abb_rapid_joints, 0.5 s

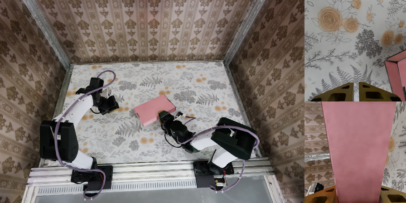R joints 55 90 17 56 26 96, 269 -49 104, 85 45 -28, -23 -15 -96, 29. L joints -8 88 62 -46 24 -28, 312 191 115, 20 -44 -87, 24 -84 48, 0. Camera -146 25 935, 52 -3 -86, -5 -100 1
T_ROB_R: MoveAbsJ [55.0,90.3,16.6,56.2,25.6,96.2], vmax, fine, tool0;
T_ROB_R: g_MoveTo 28.8;
T_ROB_L: MoveAbsJ [-8.0,88.4,61.9,-46.2,24.4,-28.5], vmax, fine, tool0;
T_ROB_L: g_MoveTo 0.0;

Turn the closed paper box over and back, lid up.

T_ROB_R: MoveAbsJ [56.8,99.6,15.0,64.4,27.5,99.1], vmax, fine, tool0;
T_ROB_R: g_MoveTo 23.7;
